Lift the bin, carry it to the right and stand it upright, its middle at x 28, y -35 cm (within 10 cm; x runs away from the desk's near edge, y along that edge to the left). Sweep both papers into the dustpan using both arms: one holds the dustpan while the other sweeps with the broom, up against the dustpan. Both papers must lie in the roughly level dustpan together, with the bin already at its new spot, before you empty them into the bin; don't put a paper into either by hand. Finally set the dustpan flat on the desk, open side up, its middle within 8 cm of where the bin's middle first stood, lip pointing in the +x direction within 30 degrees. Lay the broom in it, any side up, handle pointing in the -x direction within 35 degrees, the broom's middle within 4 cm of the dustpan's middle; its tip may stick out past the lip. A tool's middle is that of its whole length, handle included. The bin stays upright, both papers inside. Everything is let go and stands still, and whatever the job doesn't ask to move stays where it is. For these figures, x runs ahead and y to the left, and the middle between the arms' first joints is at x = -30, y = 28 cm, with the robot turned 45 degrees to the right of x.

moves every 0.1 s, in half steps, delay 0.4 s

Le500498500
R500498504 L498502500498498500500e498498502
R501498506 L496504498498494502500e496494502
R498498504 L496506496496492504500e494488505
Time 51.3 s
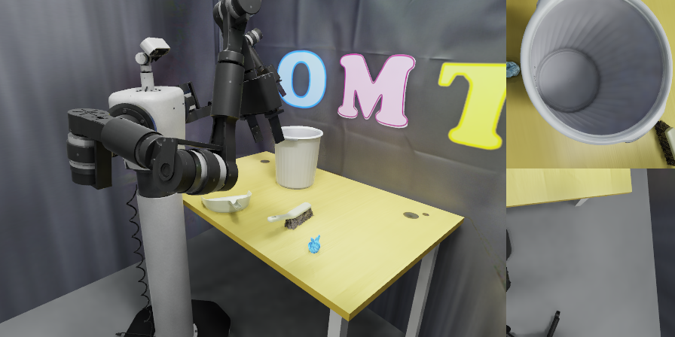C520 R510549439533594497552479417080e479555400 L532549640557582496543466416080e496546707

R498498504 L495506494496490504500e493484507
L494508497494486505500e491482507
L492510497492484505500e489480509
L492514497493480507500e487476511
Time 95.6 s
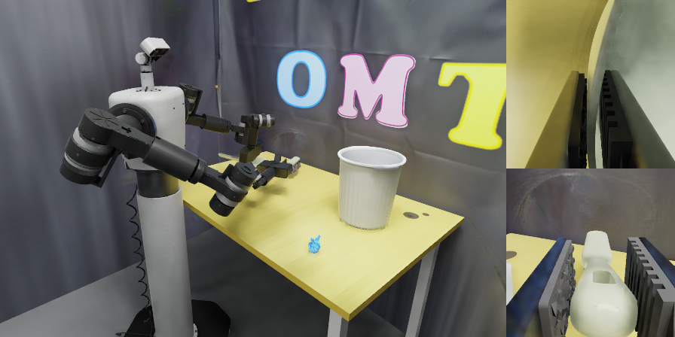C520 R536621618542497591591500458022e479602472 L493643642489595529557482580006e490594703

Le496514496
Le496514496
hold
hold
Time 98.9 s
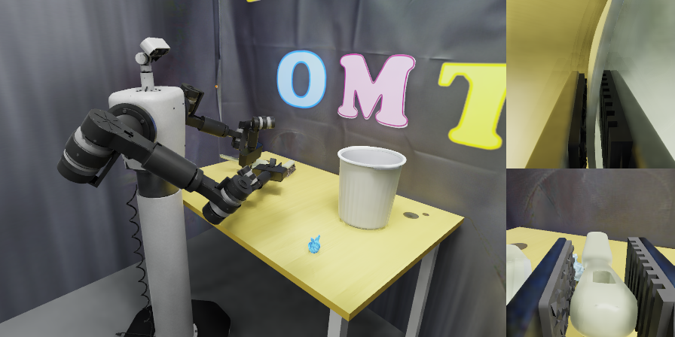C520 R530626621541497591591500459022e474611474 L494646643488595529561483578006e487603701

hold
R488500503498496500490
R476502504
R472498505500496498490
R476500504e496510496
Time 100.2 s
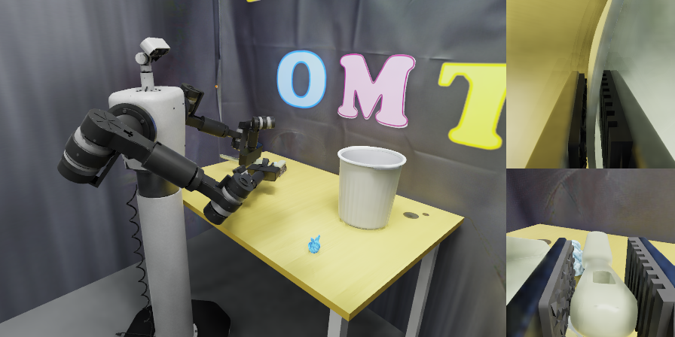C520 R520626623535498594594500465022e475610472 L494646643488595530561483578006e487603701

R478500502500496500490
R474498501
R472500501500496500490
R476500502e498504496
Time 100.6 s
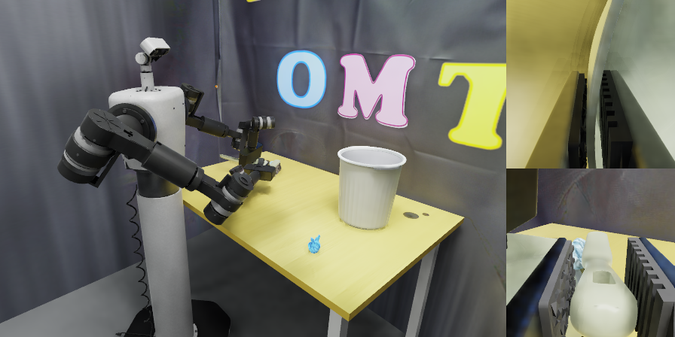C520 R515626624532498595595500468022e475609472 L494646643488595530561483578006e487603701

R478500500
R474500501500496502490
R470500503
R480498500500498500490
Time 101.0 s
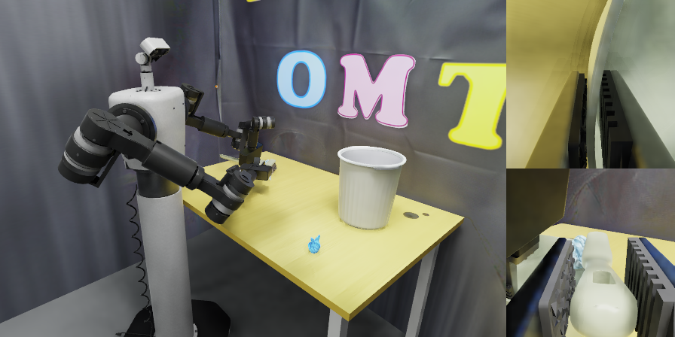C520 R509626624529498596596499471022e476608471 L494646643488595530561483578006e487603701

R500496500e500502498
R520492498500504500490e500500500
R528490497500508500490
R528490499500506500490
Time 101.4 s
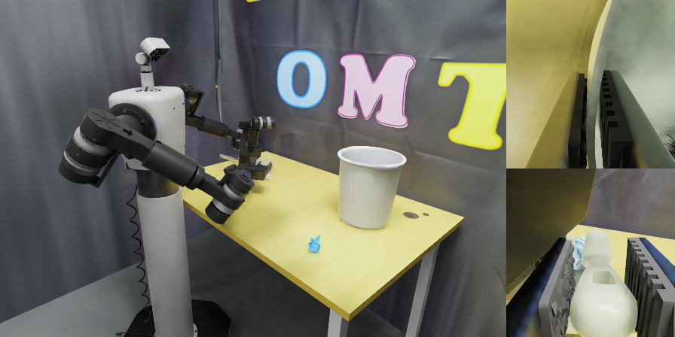C520 R504625624528498596596500472022e477608470 L494646643488595530561483578006e487603701

R526490499500504500490
R528490499500506500490
R528488499500506500490
R524488499500506500490
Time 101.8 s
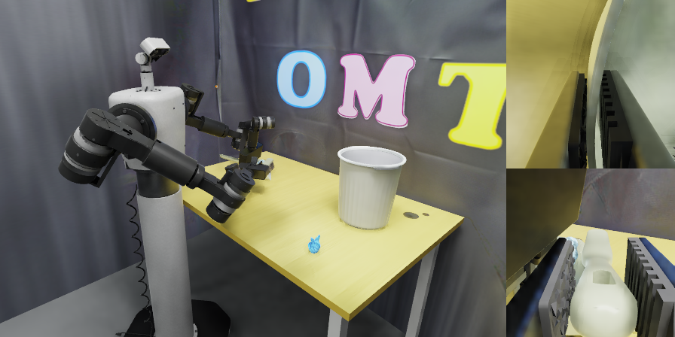C520 R509625623531499595595500469022e477606470 L494646643488595530561483578006e487603701

R522478498500506498490
R518468496500504498490e514474501
R516458482502506498490e516474484
R515450466506510497490
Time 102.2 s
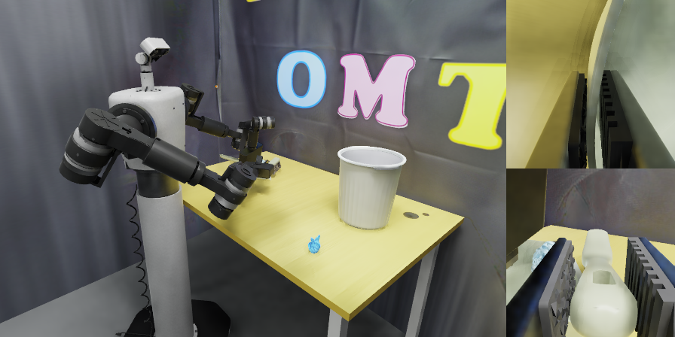C520 R516623623535498593593501465022e479603471 L494646643488595530561483578006e487603701

R502450445507518493490
R496450428509526491490
R488450425509526493490
R490454425509526493490
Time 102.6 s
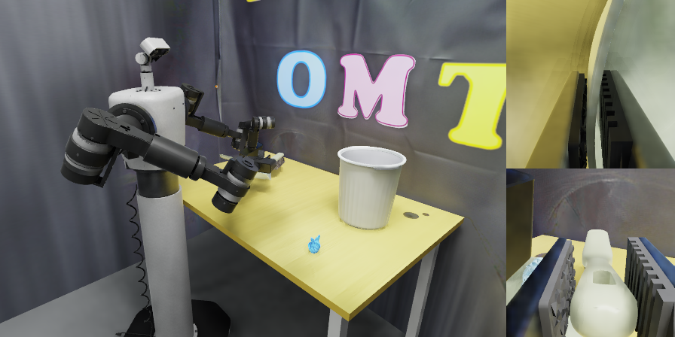C520 R518613620540496592592500460022e482598469 L494646643488595530561483578006e487603701

R488452423509526493490
R488454425510526495490
R490452425510528495490e484536480
R490454425509532493490e479542490
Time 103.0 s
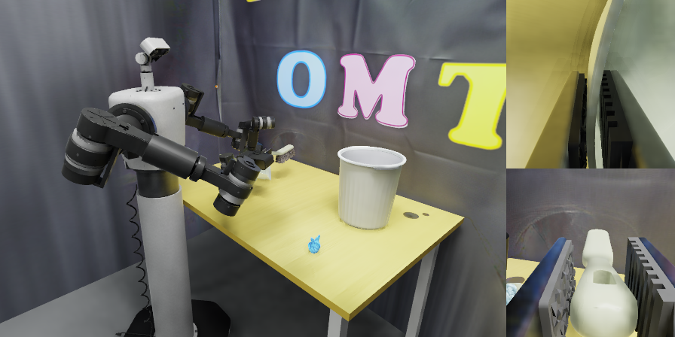C520 R517602604558486581581498442022e483598461 L494646643488595530561483578006e487603701

R491460433512530495490
R490468445510524497490
R493484473504512500490
R496498496
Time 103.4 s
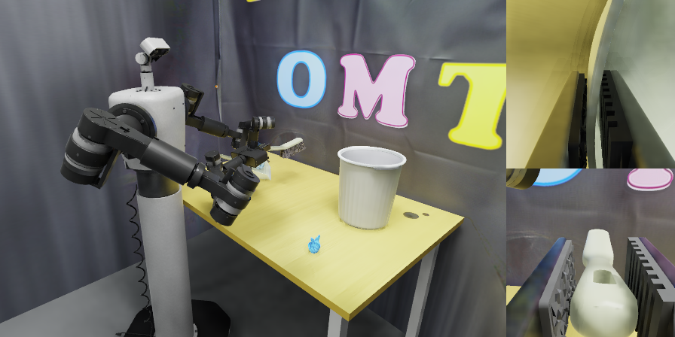C520 R516592587573478564565498424022e481603456 L494646643488595530561483578006e487603701

hold
hold
hold
hold
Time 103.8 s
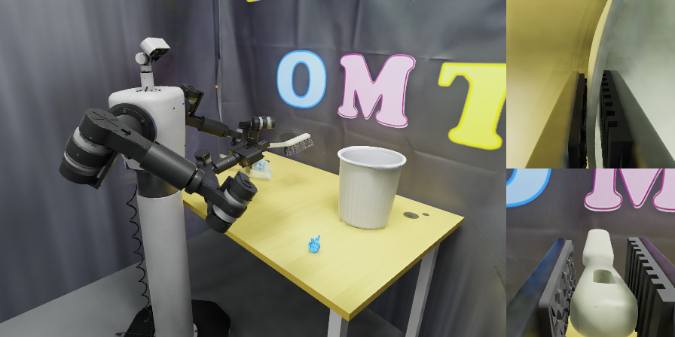C520 R515588580580474555556500417022e479607456 L494646643488595530561483578006e487603701

R506494485502504498490e499502494
R522478441505518491490e496508480
R536462388510534485490e492516465
R540450343516546480490e487520453
R527448318518552478490e482524446
R512454310520552480490e480524444
R495462322522546482490e480520448
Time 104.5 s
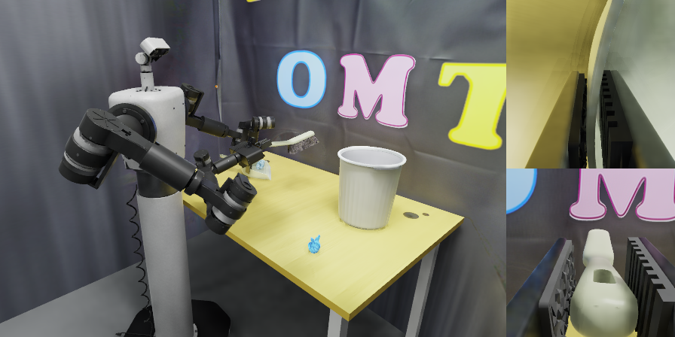C520 R519582567584467542545501411022e478609453 L494646643488595530561483578006e487603701

R487474357519536486490e483516457
R489488413511522493490e489510473
R496498466504508498490e495504488
R499500494
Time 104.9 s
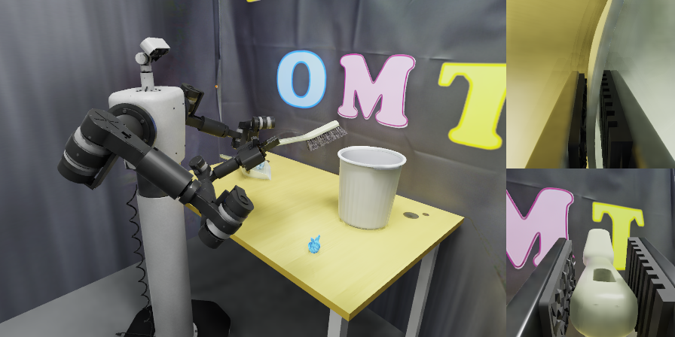C520 R522571528586449502509512401022e475613443 L494646643488595530561483578006e487603701

hold
hold
hold
R502532482501508508490e488516499
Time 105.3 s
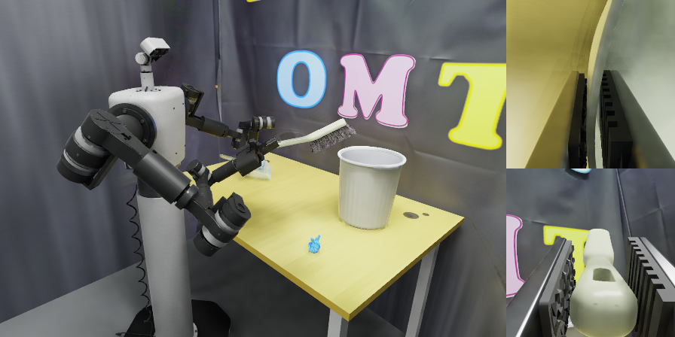C520 R520569517584446491500516401022e472616439 L494646643488595530561483578006e487603701

R501610432501528528490e457552492
R482692385499548550490e420588486
R446734365496556561490e394602485
R419716382494548559490e394590487
R432646423494532541490e425558492
R469560471498512516490e466524498
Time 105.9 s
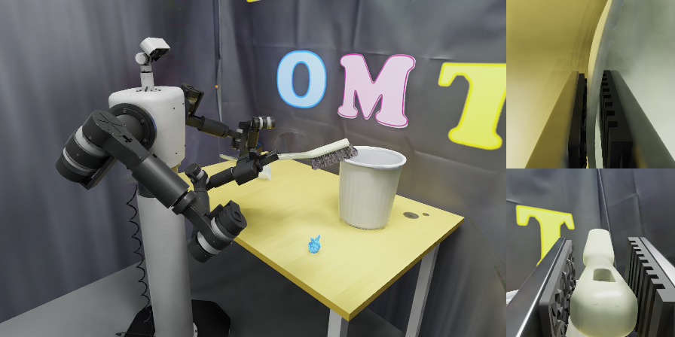C520 R519590502589463473477514404022e464623438 L494646643488595530561483578006e487603701

R494512497
hold
hold
hold
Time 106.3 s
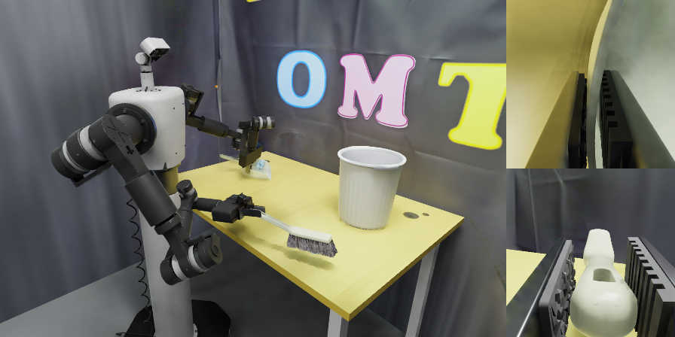C520 R507622485587489451451500413022e450637436 L494646643488595530561483578006e487603701

L511492487496508496495e509492493
L537468448491526489495e537470470
L562436401486548481495e570440438
L576404363483568472495e590406414
L576378341486580463495e592374398
L559364337494584460495e581352389
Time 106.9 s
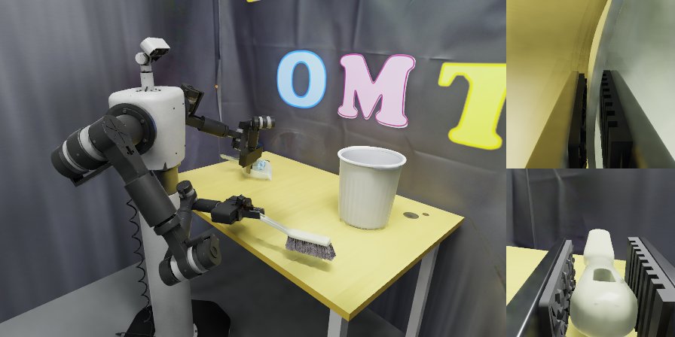C520 R507622485587489451451500413022e449637436 L497643639493596527567484573006e491598697

L538362345502584460495e563340387
L519378371508572463495e538350402
L506404403509556469495e518378422
L500440440506534479495e507422451
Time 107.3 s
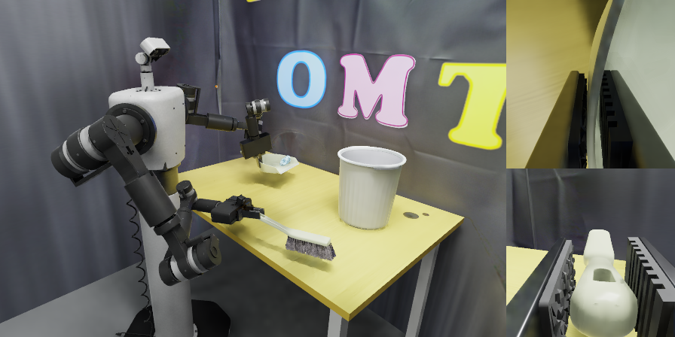C520 R507622485587489451451500413022e449637436 L511621607527596512591471528006e506578680

L498478478503512492495e502468480
L500494496
hold
hold
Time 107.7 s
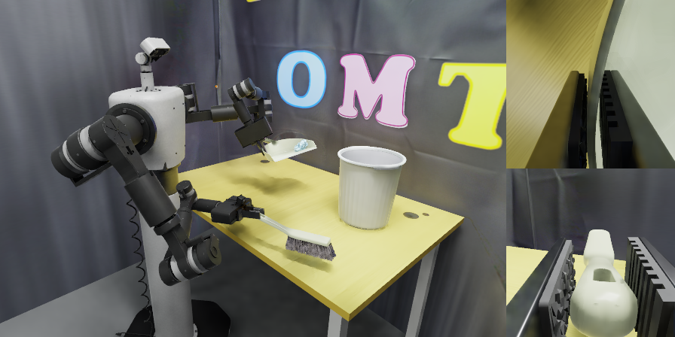C520 R507622485587489451451500413022e449637436 L514601586550587500586451487006e513555664

hold
L502502496502502502495e500500496
L504510481505504506495e501502486
L510520463507510509495e503502472
L515530448511516511495e502504460
L519538436513518513495e503506447
